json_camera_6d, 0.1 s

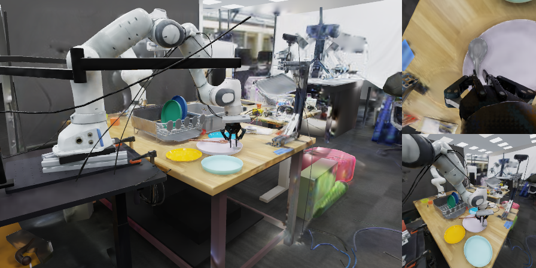R 172 57 1427, 5 95 29, -100 5 3, 26. Camera 476, 0 -96 -28
{"arm": {"position": [0.172, 0.057, 1.427], "rotation": [-0.016, 0.294, -0.956, -0.998, 0.046, 0.031], "gripper": 0.026}}

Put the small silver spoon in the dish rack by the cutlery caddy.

{"arm": {"position": [0.178, 0.063, 1.425], "rotation": [0.011, 0.279, -0.960, -0.997, 0.071, 0.010], "gripper": 0.026}}
